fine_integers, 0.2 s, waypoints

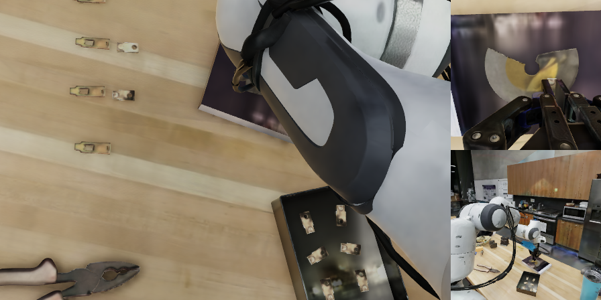R 600 -61 35, 0 -1 -100, 37 93 -1, 11. Camera 297 206 695, 27 -27 -92, -7 -96 26
59969,-6125,3466,5997,30821,-142,1119

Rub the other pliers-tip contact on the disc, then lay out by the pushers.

58687,-7238,3266,16786,26610,-94,0
